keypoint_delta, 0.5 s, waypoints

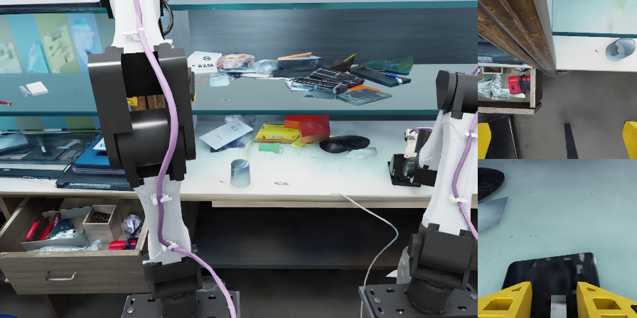R 476 524 841, 18 43 88, 98 1 -20, 26. L -164 243 650, -2 88 47, 100 1 2, 93. Camera 540, -1 51 86, 100 1 0

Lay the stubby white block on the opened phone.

R493471458487442517480441526 L500500500
